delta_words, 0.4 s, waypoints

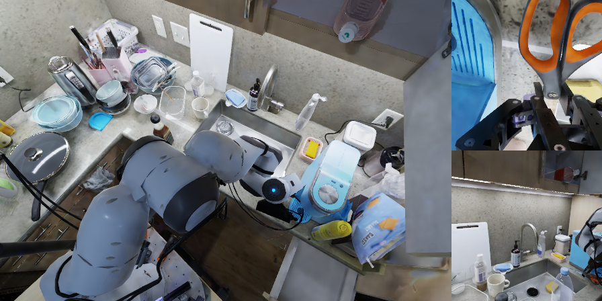R 257 934 276, 32 91 28, -89 18 42, 24. Camera 971, 1 89 45, 100 -1 0

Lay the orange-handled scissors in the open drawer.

R left 19 up 31 near 16 ccw 1 tipleft 1 close 24
